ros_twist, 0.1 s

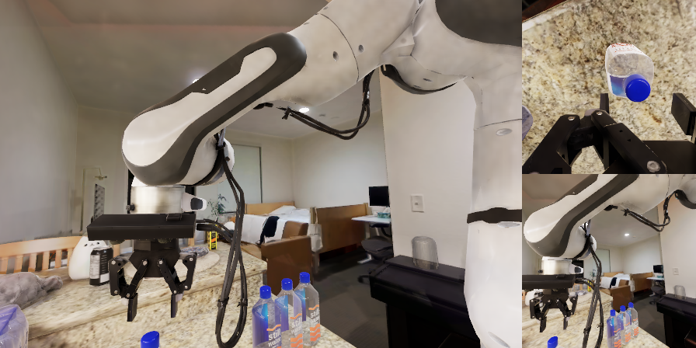R 438 293 218, 3 1 -100, 52 85 2, 62. Camera 22 407 421, 74 -67 9, -67 -74 -3

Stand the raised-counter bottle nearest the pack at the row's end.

twist: {linear: {x: 0.000, y: 0.000, z: 0.000}, angular: {x: 0.00, y: 0.00, z: 0.00}}
gripper: {position: 0.062}
